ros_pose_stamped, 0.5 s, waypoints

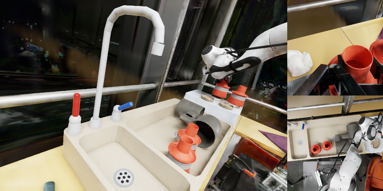R 621 -571 314, -24 -85 -48, -96 27 0, 47. Camera 313 576 428, 64 -69 -34, -66 -72 23
pose: {position: {x: 0.6214, y: -0.5711, z: 0.3145}, orientation: {x: 0.519, y: -0.685, z: 0.310, w: 0.407}}
gripper: {position: 0.0470}

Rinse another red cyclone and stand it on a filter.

pose: {position: {x: 0.6262, y: -0.5748, z: 0.2960}, orientation: {x: 0.523, y: -0.680, z: 0.311, w: 0.409}}
gripper: {position: 0.0064}
